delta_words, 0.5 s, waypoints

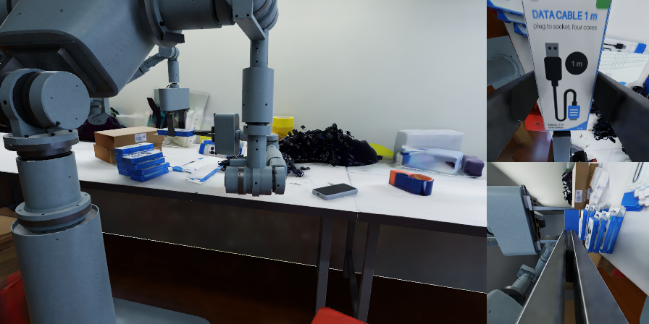R -180 190 1131, -91 2 42, 1 100 -3, 0. L -270 196 1180, 0 100 0, 42 0 91, 62. Camera 382, 0 26 96, 100 0 0

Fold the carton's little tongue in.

R right 6 near 4 tipaway 0 L left 5 away 3 tipaway 0 close 13
